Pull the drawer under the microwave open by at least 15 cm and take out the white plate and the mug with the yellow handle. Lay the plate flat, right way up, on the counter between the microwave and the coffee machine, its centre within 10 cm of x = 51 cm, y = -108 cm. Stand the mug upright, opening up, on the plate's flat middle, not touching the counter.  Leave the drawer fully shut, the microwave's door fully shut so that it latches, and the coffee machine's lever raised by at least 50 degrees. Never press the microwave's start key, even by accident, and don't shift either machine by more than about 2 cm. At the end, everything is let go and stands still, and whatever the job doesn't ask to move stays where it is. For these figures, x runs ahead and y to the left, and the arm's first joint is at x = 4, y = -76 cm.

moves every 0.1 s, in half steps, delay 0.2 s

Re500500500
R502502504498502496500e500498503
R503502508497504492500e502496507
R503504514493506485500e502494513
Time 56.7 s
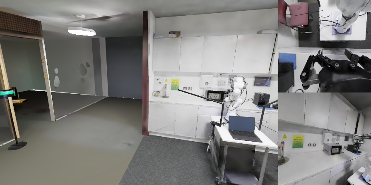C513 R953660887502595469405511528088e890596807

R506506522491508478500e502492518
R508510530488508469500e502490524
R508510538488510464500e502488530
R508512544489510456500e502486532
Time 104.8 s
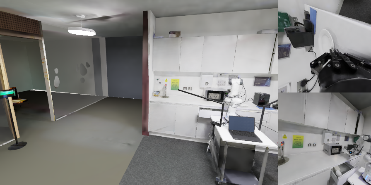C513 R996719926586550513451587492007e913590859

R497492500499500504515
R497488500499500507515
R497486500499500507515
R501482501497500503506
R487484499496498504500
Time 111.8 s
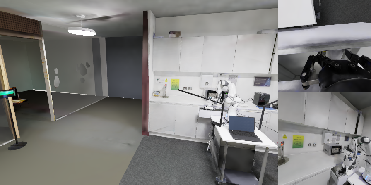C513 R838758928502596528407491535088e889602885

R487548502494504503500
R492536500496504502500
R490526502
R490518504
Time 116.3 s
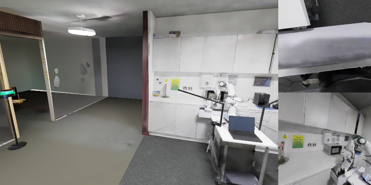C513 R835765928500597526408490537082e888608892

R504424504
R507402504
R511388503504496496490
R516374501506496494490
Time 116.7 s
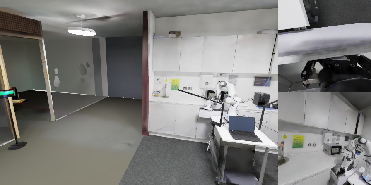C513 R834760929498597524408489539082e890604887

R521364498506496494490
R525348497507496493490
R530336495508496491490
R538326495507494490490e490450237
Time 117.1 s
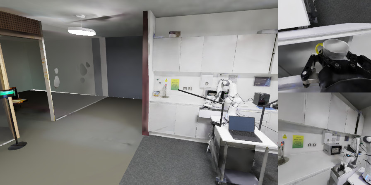C513 R832744930497598522409488539082e891596872

R547314495504490487490e507466242
R568324493494480480490e527480277
R580336491485470478490e539490322
R600362493474460475490
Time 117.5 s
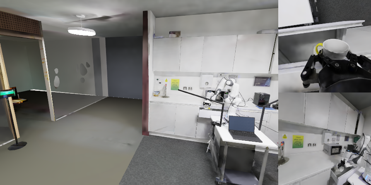C513 R836726931501598522408492537082e890590849

R613390497463454473490
R617410501454452470490
R613420503448450470490
R612422507448448470490
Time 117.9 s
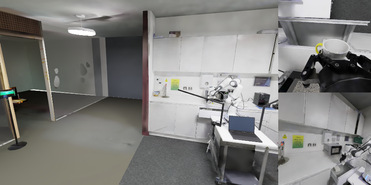C513 R854708932512599511402510519082e895589833

R616420511448448467490
R621426512450448466490
R622432514448450465490
R625442508447450466490
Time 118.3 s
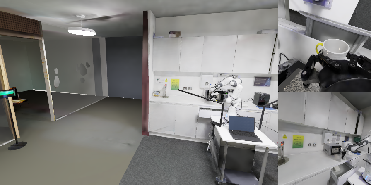C513 R872697933528596494404527491082e896588835

R627448505447450466490
R632458501445450465490
R633464497445452465490
R636472491445452465490
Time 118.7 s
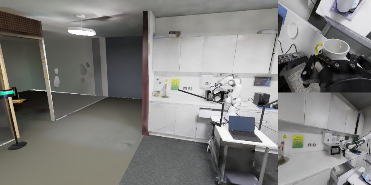C513 R892691934548586483416538461082e896588841

R640478486447452466490
R642480484447452466490
R647484476447452466490
R649486471447454466490
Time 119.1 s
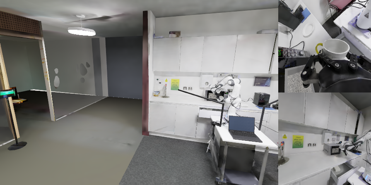C513 R913689934567571479436540434082e897588845

R651486469447454463490
R659490466450454466490
R665496466451454467490
R665502463457460473490
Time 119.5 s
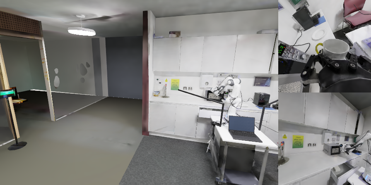C513 R935689931583552481461531413082e898588846

R663504459461464474490
R659506458467468480490
R654508456470472482490
R650510458474476484490
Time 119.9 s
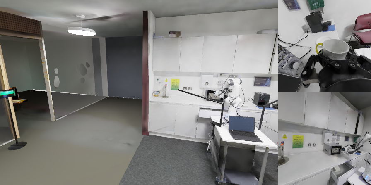C513 R960693928592537490482517403082e900588846

R647510458476478485490
R631508464477480486490
R618508469480484486490
R591506479483488489490
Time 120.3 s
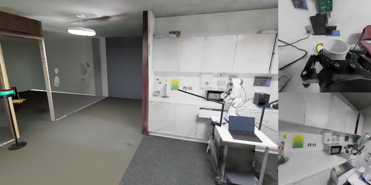C513 R982697921596529498495507400082e903588846

R572504488487492490490
R544498497493496493490
R527492504497498494490
R516488507
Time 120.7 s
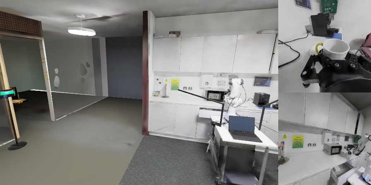C513 R993699918597526501501500400082e906588848

R514486508
R514484508
R514484508
R514486505
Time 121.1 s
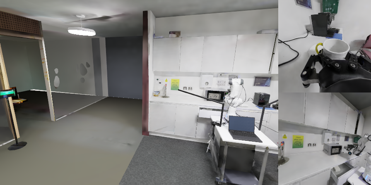C513 R994700918597526502502499400082e906588849

R511488503
R507494501
R503496500
hold
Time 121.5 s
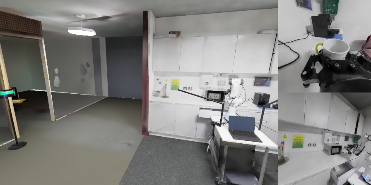C513 R995698919597525502502500400082e907588849

hold
hold
hold
hold
hold
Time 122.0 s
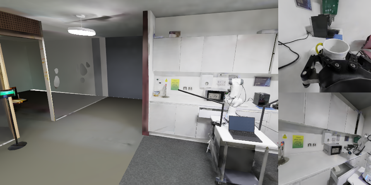C513 R996698918597524501501500400082e907588849

hold
R523500514499500501490
R547502528499500504490
R579506545499500507490
R600512554499500510490
R606518557499500513490
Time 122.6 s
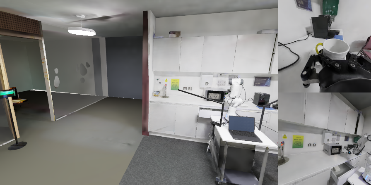C513 R999697921597524501501500400082e908589852

R602524555499500513490
R580536546497498511490
R562546539499498510490
R540550527499498507490
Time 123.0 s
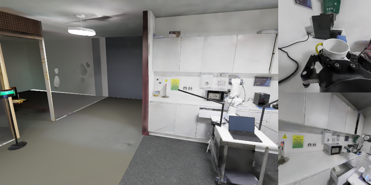C513 R999697928596527501501500400082e913591859

R526548519500498506490
R515542514503498506490
R507536510504498507490
R504530507506500506490
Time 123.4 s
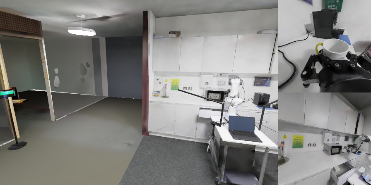C513 R999703930596528500501497400082e917593866

R502528504506500506490
R502522504506500506490
R500516503506498506490
R500512503506498506490
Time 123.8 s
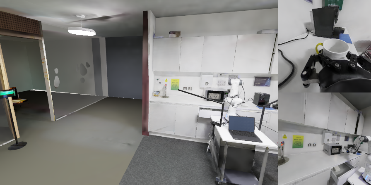C513 R999706931596528500501497400082e918594869

R500508503506498506490
R501508501506500506490
R501508501506500506490
R500508500504500504490
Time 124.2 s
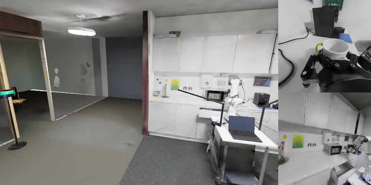C513 R999706931596528501501498400082e919595869

R500506500
R499506499
R497506500
R496506499
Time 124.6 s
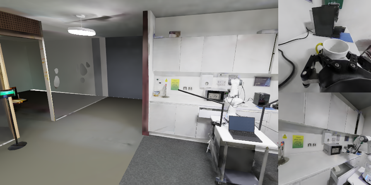C513 R999706931596529501501500400082e919595869

R496506499
R496506499
R496506499
R496506499
R496506499
R496506499
R496506499
R496506499
R496506499
R496506499499500501514
R496506499499500501506
R496506499499500501506
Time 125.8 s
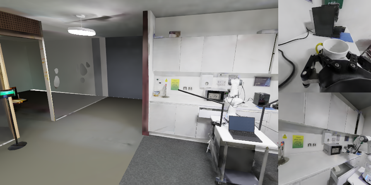C513 R999707931596529501501500400082e919595869

hold
R504496496
R504494496
R504494496
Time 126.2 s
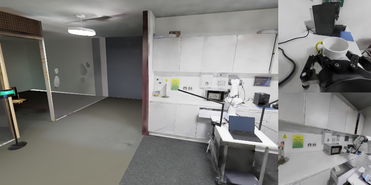C513 R999708932595531502502500400088e919595869

R504494496
R503494497
R503494497
R490492499
R479490499
R455484501
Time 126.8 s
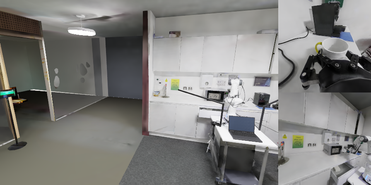C513 R999707931595530501502499400088e919594869

R434478500
R412468499501500501482
R404458497503500503482
R422446489509502508485
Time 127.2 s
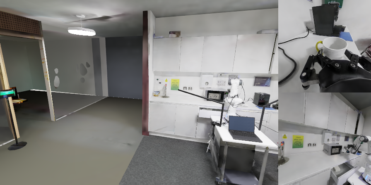C513 R999707932595530501501500400085e917594867

R442438483516506515500
R460420476526510528500
R465410475536512537500
R478398471546512547500
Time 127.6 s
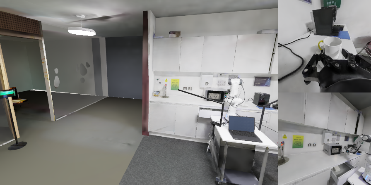C513 R999701931594534500498507400069e912590858

R486390465552514552500
R507396457557514557500
R524404454558514555500
R550418451559512554500
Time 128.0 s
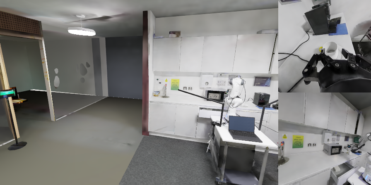C513 R999687928583555502484528405069e907588841

R568428452559512554500
R585434457559514551500
R595434461561514549500
R597438471561514547500
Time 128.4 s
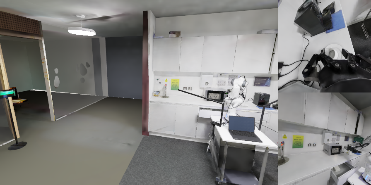C513 R999677918565575514463547420069e906589826

R594440479561514547500
R593444486561514544500
R592446491561514544500
R588452492562516542500
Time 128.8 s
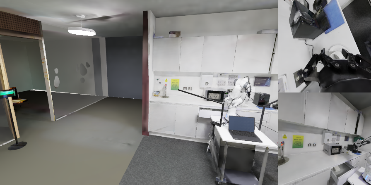C513 R999669910548582532442557442069e913592818

R585456495563516544500
R582460498565516545500
R582460498565516545500
R583460499568516545500
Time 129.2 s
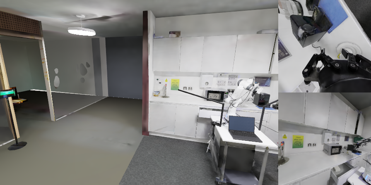C513 R999664906538578551424557469069e924597811

R585460501569516543500
R586460502570516545500
R588460503572516546500
R591462506569516543500
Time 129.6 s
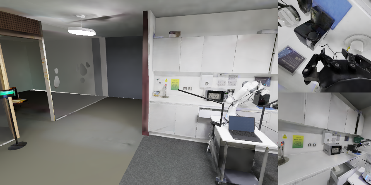C513 R999660902531566568411546495069e936605803

R591464509566516541500
R594470515560514538500
R595476522558514535500e596608483
R595480524550512531500e593604498
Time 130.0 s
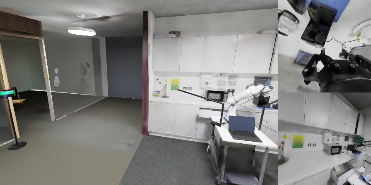C513 R999656899528549583405526517069e947617796

R595484527547510528500
R583488526539508523500
R570490522530506518500
R549490519520504511500
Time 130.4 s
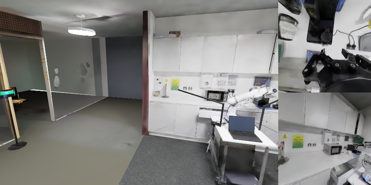C513 R999655901528535589404507527069e956628794

R532488516513502507500
R520488514509500503500
R514490511
R512492511
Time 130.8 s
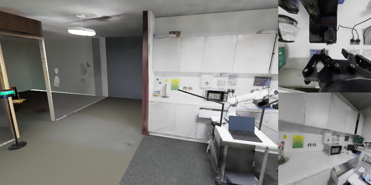C513 R999655902529529591405501530069e961634795

R510492512
R509494511
R506498508
R503500503
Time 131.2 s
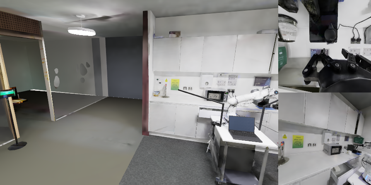C513 R999654903529528592405500530069e962635796

hold
hold
hold
hold
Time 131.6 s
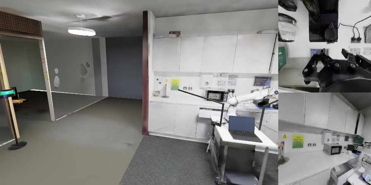C513 R999654903528527592404500529069e963635797

hold
R506508520499500499491
R512516539499500499491
R520522560499500499493
R527524570
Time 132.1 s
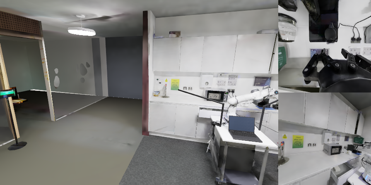C513 R999655905528528592404500529060e964635798

R531520566
R533516556
R531512543
R529510536
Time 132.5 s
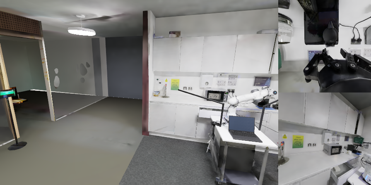C513 R999658915526528592404499527060e968637803

R523504522500506497500e519522518
R520502511500506497500e513518510
R517500502
R514498500
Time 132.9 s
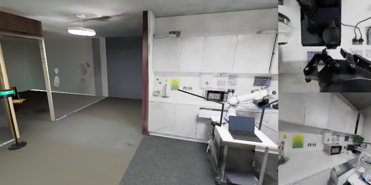C513 R999660920526528592404500527060e971638807

R513496498
R510496501
R509496503
R504494504
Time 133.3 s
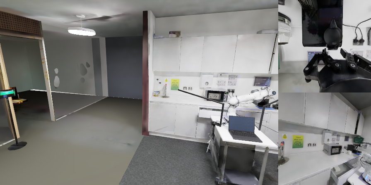C513 R999660919527528592404501528060e971639807

R503496503
hold
hold
hold
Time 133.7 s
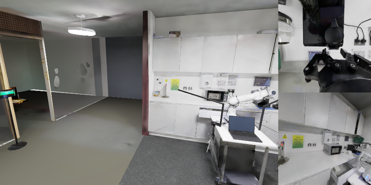C513 R999659920529528592404500530060e972640807

R499500499500500500460
R497500500500500500460
R497500500500500500460
R497500500500500500460
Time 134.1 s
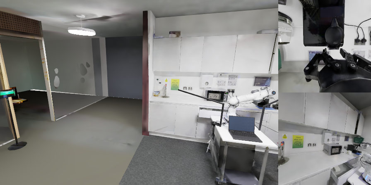C513 R999659920529528592405500530047e972640807

R497500500500500500461
R499500499500500500461
R499500499500500500461
hold
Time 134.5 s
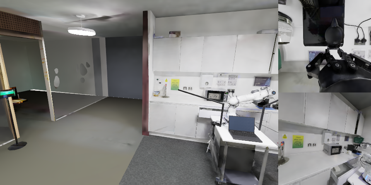C513 R999659920529528592405500530039e972640807

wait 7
R499488501494500503490
R499476501490500504490
R500466506485500505490
R500456508480498506490
R502448513476498508490
R503442517476498508490
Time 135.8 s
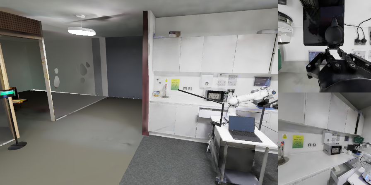C513 R999658920529530591405500530039e971638809

R505442521476500508490
R506444525476500508490
R508446530476500508490
R509448534476500508490
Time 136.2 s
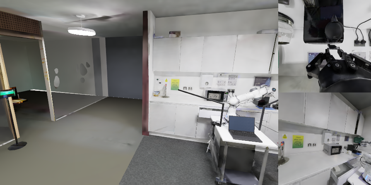C513 R999654921527539588404500529039e971632814

R510450539478500506490
R510452542478500506490e511484579
R512458545479500505490
R513462548480500506490
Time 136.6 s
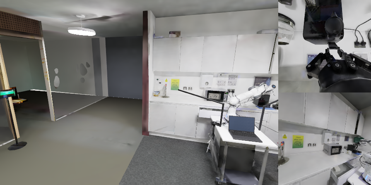C513 R999649924526549583405500530039e971628822

R513470548482498505490
R513474548482498505490
R510480539486498503490
R506486528490500502490
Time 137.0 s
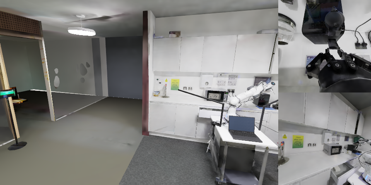C513 R999646929524556579404499530039e973628830

R503490520494500500490
R502492513
R500494508
R500494508
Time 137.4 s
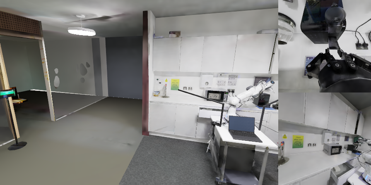C513 R999645931524558578405500530039e974629835

R500494508
R499494507
R500494506
R499496504
